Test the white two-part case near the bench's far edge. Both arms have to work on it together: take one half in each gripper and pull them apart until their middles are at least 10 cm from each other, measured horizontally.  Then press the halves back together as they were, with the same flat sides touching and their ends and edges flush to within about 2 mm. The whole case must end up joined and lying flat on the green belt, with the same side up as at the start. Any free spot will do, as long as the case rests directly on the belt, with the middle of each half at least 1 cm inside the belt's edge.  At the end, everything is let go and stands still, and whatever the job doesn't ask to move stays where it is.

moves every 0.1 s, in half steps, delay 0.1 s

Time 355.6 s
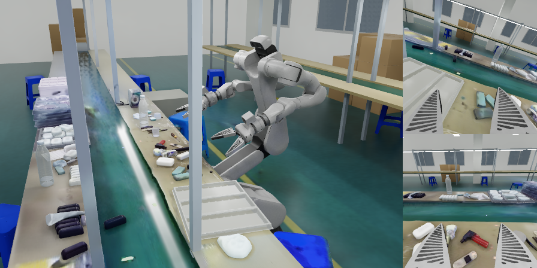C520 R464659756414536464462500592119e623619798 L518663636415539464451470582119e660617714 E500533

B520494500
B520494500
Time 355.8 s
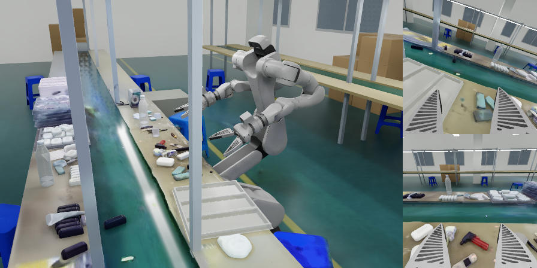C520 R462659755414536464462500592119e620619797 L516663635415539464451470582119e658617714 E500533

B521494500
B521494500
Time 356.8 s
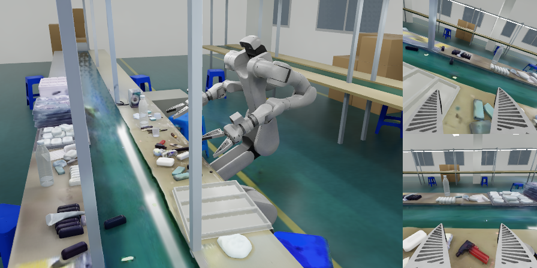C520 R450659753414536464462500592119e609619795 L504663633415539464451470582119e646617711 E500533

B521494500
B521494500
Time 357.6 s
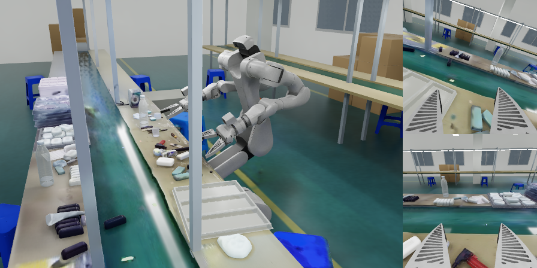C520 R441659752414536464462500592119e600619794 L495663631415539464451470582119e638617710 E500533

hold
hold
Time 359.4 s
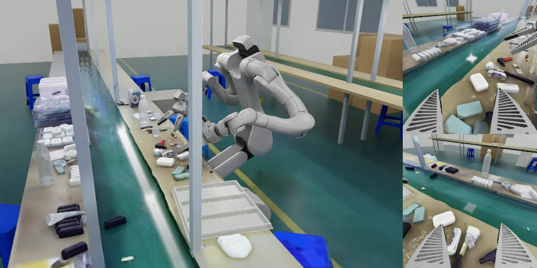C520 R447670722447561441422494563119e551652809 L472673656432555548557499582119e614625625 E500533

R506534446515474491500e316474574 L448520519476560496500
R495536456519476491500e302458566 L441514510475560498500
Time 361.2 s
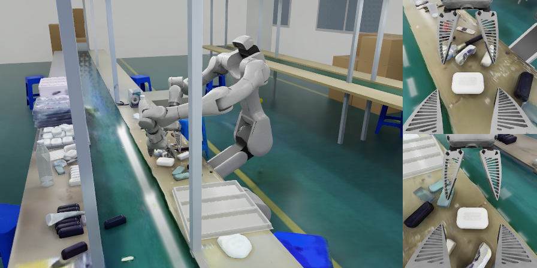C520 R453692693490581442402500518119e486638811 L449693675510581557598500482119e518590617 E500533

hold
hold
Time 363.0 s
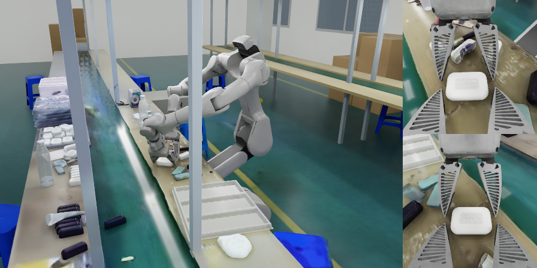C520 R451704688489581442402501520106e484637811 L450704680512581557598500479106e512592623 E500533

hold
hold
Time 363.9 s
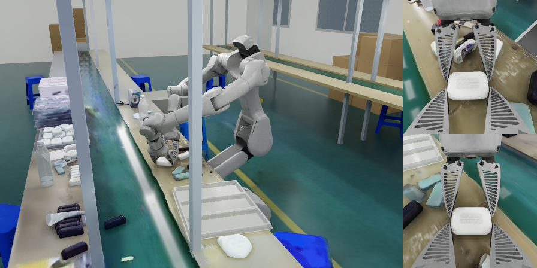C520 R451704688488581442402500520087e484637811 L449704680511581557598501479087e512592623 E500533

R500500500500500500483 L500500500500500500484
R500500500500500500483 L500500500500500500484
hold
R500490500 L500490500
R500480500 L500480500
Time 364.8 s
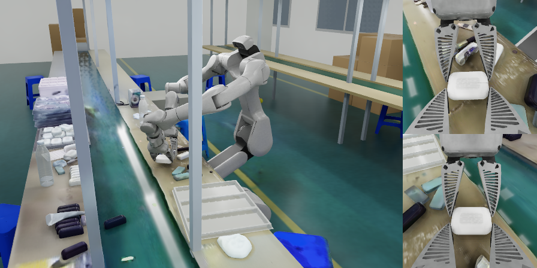C520 R449700687493581442401501513087e479633810 L448700679508581558599500486087e514588620 E500533

R404476466499458502490 L416478467501454503490
R434482476499474502490 L444484478501472503490
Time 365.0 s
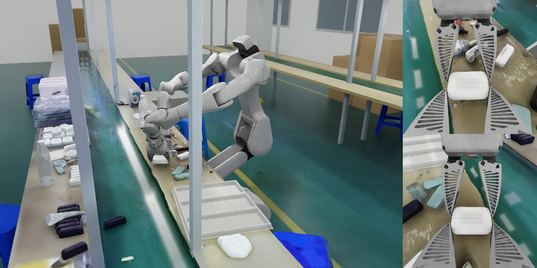C520 R442699684502581441400501498087e473627808 L442699676499581558600500501087e515586618 E500533

R427484471499470502490 L438488476501468503490
R412500462500460500490 L421500466500460500490
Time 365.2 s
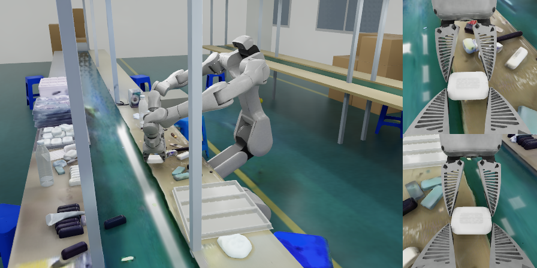C520 R435698682507581442401500488087e468624802 L436698674493581558599501511087e516585618 E500533

R392500452498458499490 L404504459500456500490
R403510457499468502490 L414516461500466500490
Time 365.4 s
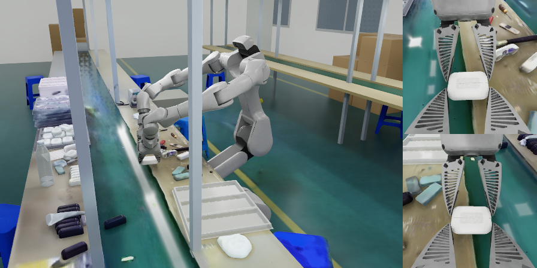C520 R426698678516581444404501474087e463622793 L428698670484581556597501526087e515585619 E500533

R416518462499476502490e481490355 L426524464500476500490
R440522483500488500490 L451528466500488500490
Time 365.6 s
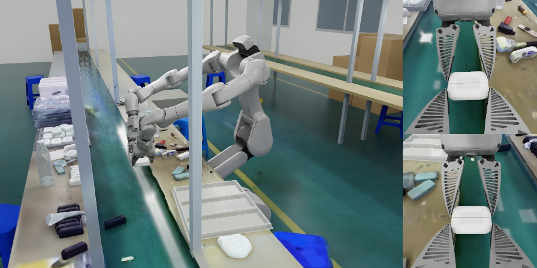C520 R416700674521581445407500464087e460621780 L419699666478581554593501536087e513587621 E500533

R461526499 L477530468
R476522516 L500524470
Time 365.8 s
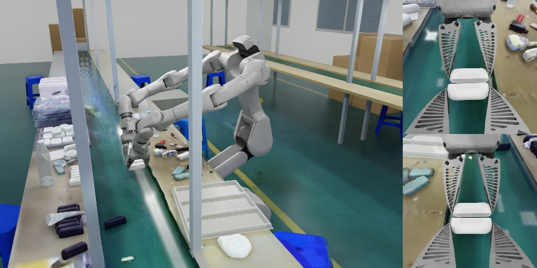C520 R410702673523581446408500461087e460620770 L415702662476581554592501540087e509590625 E500533

R483516530 L514520467
R485512539 L517512464
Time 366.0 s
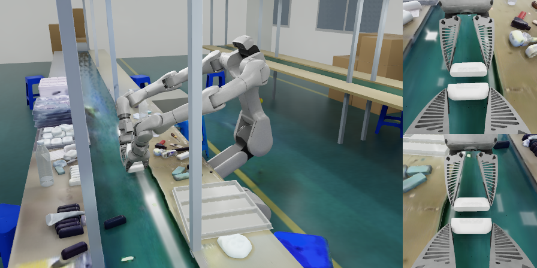C520 R408703675523580445408500461087e460620767 L415703659476581554592501540087e508592628 E500533

R487510540e496496520 L518508462
R491508531e494494519 L514506473
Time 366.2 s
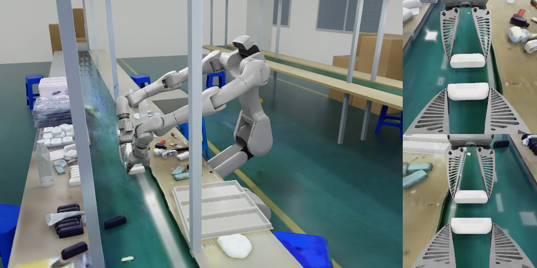C520 R407705678524580446408500460087e460620767 L416704656476581554592501539087e509593627 E500533

R484498517 L510504482
R490498509 L506502492
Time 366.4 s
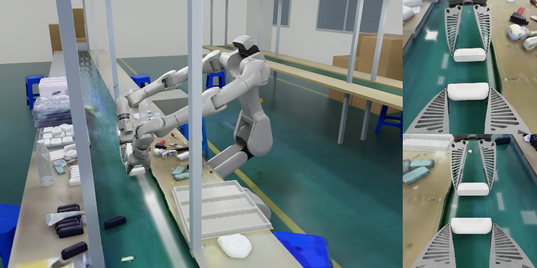C520 R406705680524581446408501460087e459619769 L417705654476581554592501540087e509593627 E500533

R498500506 L505502493
L506502496
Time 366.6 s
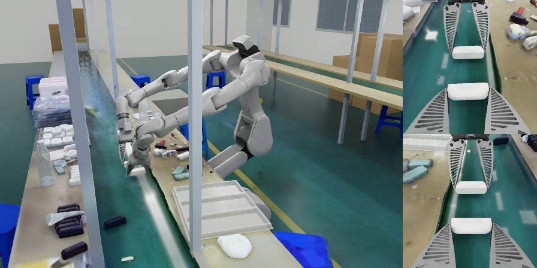C520 R405705681523581446408500461087e459619769 L417704654476581554592501540087e509593627 E500533

L505504498
R503502503 L503504497
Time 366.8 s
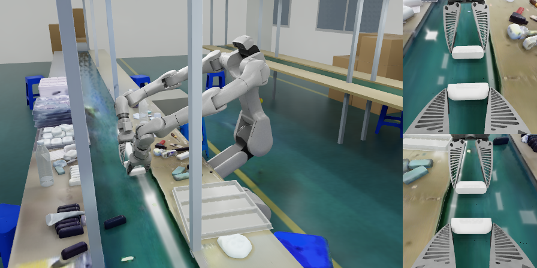C520 R405705681523581446408500461087e459619769 L417704654476581554592501540087e509593627 E500533

R503502503 L503504497
hold
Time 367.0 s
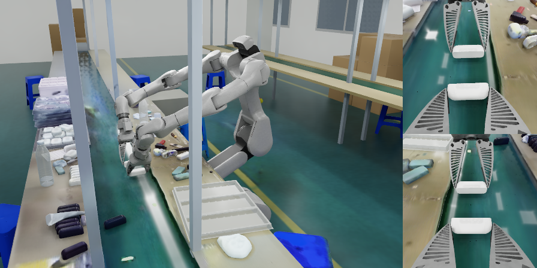C520 R406705681523581446408500460087e459619769 L417705653476581554592501540087e509593627 E500533

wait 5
R504500491 L496500509
R508500482 L492498518
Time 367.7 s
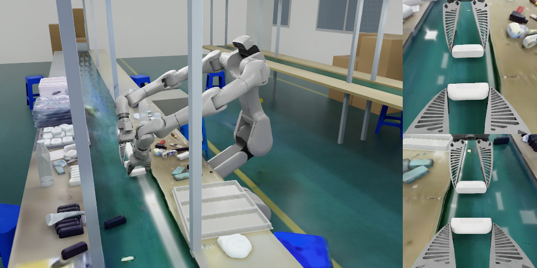C520 R406705681523581446408500461087e459619769 L418705653476581554592501539087e509593627 E500533

R512500466 L485500531
R516500457 L480498537
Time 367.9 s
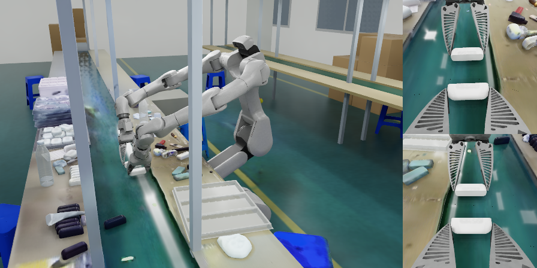C520 R407705679524581446408501461087e459619768 L417705656476581554592501539087e509593627 E500533

R515498461 L481498535
R512498466 L483496530
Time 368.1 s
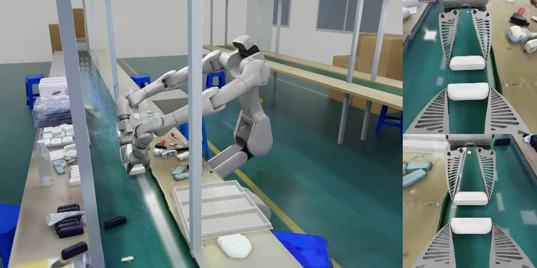C520 R408705676524581446408501461087e460619767 L416705659477581554592501539087e508593628 E500533

R506498475 L486498522
R505498478e497492497 L488498519
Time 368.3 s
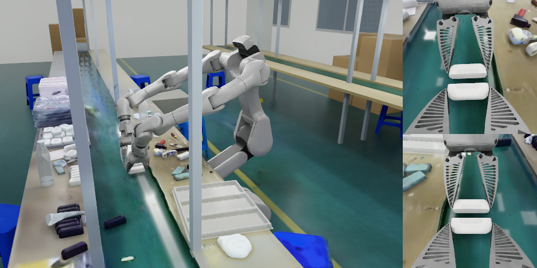C520 R410705673524581446408501461087e460619766 L415705662477581554592501539087e507593629 E500533

R503498482e496492498 L488498517
R498490480 L488498517
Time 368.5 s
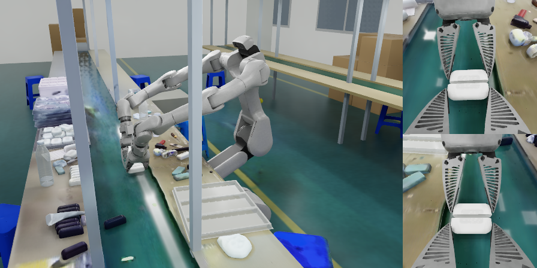C520 R410706672524581447408501461087e460619765 L414706663477581554592501539087e507593630 E500533

R502494481 L490498513
R501494487 L492498508
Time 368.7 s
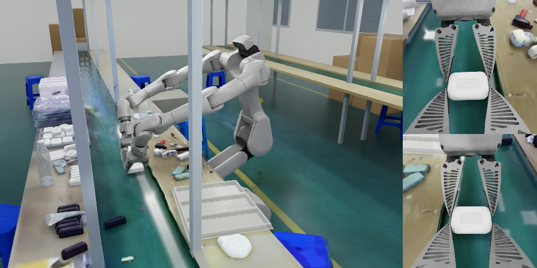C520 R410706671524581447408501461087e460619765 L414706664477581553592501539087e506593631 E500533

R501496492 L496498505
R500496496 L498500504
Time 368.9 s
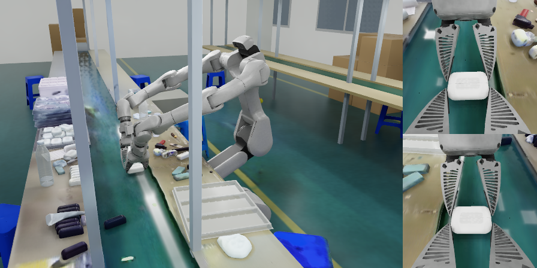C520 R410706671523581447408501461087e460619764 L413706664477581553592501539087e506593631 E500533

R500496496 L498498504
R501496494
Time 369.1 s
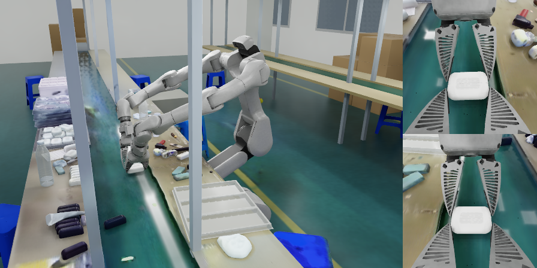C520 R410706671523581447408501461087e460619764 L413706664476581553592501539087e506593631 E500533

R501496494
R501496494
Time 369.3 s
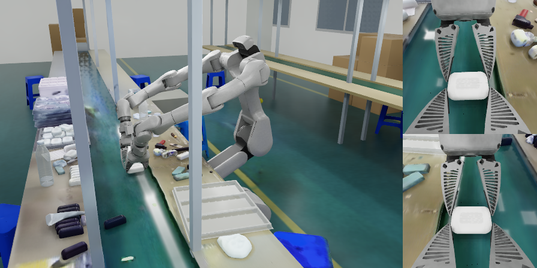C520 R410706671523581447408501461087e460619764 L413706664476581553592501539087e506594631 E500533

R501496494
R501496494
R501496494
R501496494
R500502496 L497504501
R500506496 L497508501
R502504496 L499506502
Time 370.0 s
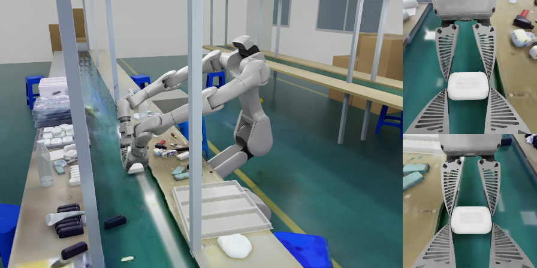C520 R410707671523581446408500461087e460619764 L413706664476581554592501539087e506594631 E500533

R502504496 L500506504
R502506496 L498508504
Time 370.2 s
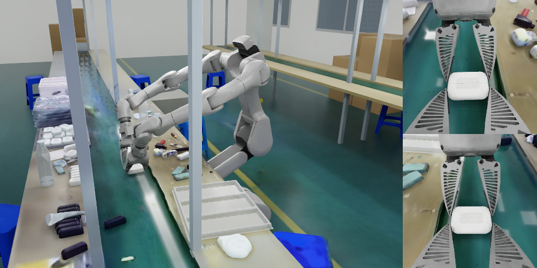C520 R410707671523581446408501461087e460619763 L413707664476581554592501540087e506595632 E500533

R502506496e499498502 L498508504
R504504495e498498504 L501508503
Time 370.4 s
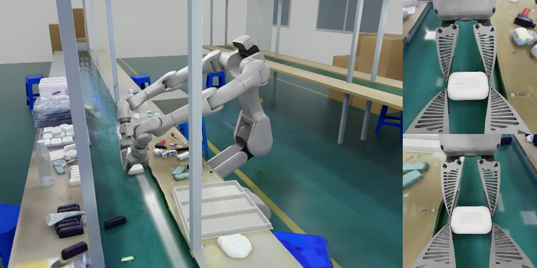C520 R410708671523581446408501461087e460619762 L413708663476581554592501540087e506595633 E500533

R500500500 L500500500
hold
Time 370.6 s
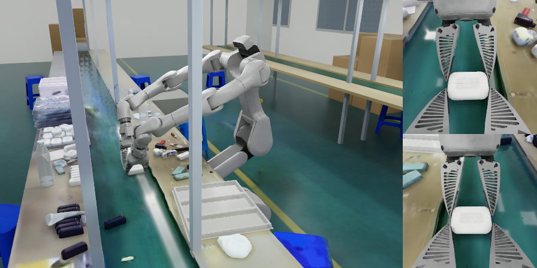C520 R410708671523581446408500461087e460619763 L413708663476581554592501540087e505595633 E500533

hold
hold
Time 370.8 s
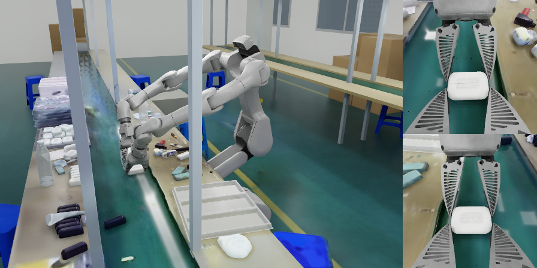C520 R410708671523581446408500461087e460619763 L413708663476581554592501540087e505595633 E500533

R500500500500500500519 L500500500500500500519
R500500500500500500519 L500500500500500500519
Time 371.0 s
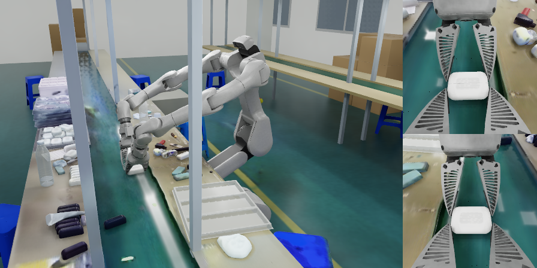C520 R410708671523581446408500461088e460619763 L413708664476581554592501540088e505595633 E500533

R500500500500500500515 L500500500500500500516
R497502503 L500502496
